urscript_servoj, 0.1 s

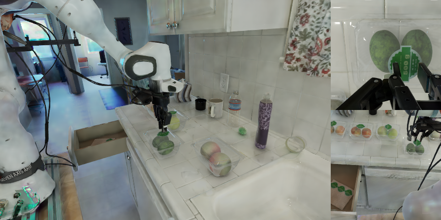R joints -10 5 1 -134 1 139 -2, 506 -78 114, 0 0 -100, 11 99 0, 29. Camera 166 -698 489, 46 80 -38, 85 -52 -6
servoj([-0.1716, 0.0887, 0.0162, -2.3323, 0.0091, 2.4225, -0.0351])
rq_move(171)

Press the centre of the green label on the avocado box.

servoj([-0.1720, 0.1122, 0.0157, -2.3268, 0.0087, 2.4412, -0.0359])
rq_move(255)
